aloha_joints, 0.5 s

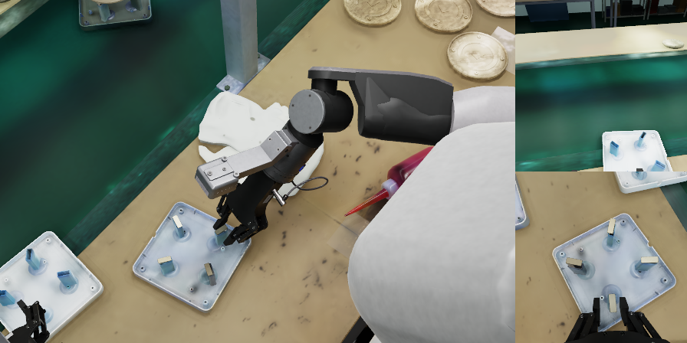R joints 12 46 -31 -108 9 41 50, 372 -96 45, 20 58 -79, 94 -35 -2, 24. L joints 7 19 2 -125 -24 59 7, 474 224 159, 82 -11 -56, -14 -99 -2, 70. Camera 78 202 962, 30 -39 -87, -79 -61 0
[0.123, 0.327, 0.033, -2.190, -0.421, 1.033, 0.126, 1.00, 0.203, 0.801, -0.542, -1.890, 0.149, 0.723, 0.872, 0.34]

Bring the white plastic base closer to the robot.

[0.123, 0.327, 0.033, -2.190, -0.421, 1.033, 0.126, 1.00, 0.213, 0.786, -0.558, -1.879, 0.134, 0.725, 0.861, 0.00]
